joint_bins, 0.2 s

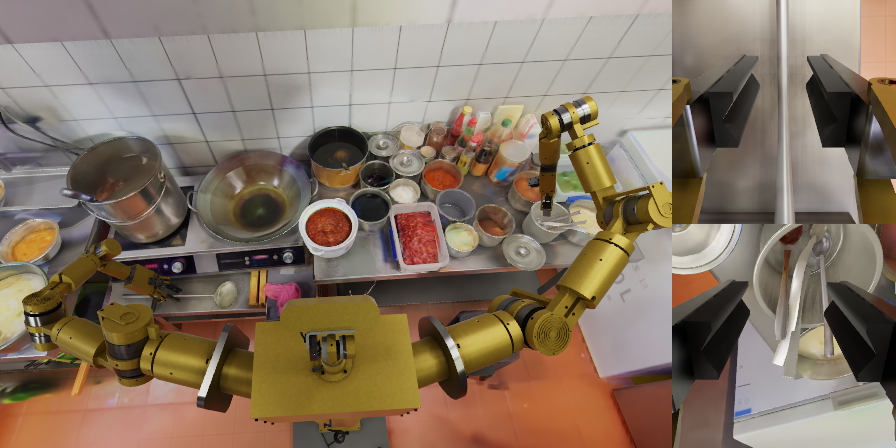R joints 35 34 -13 -60 71 123 -60, 433 -719 455, -6 -41 -91, 92 -38 11, 45. L joints 33 12 4 -66 -125 58 106, 361 635 46, -1 -37 -93, -100 2 1, 29. Camera -181 -10 1428, 52 -1 -85, -5 -100 -2

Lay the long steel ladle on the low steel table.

128 128 128 128 128 128 128 129 119 117 122 113 139 138 115 91
